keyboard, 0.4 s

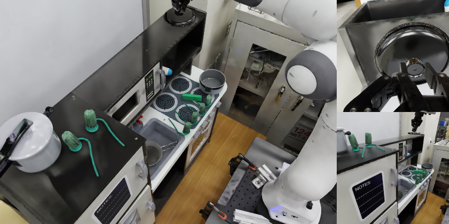R 44 545 866, -21 96 19, -67 0 -74, 30. Camera 964, 0 81 59, 100 0 0

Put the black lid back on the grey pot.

> d51 r9 s25 x30
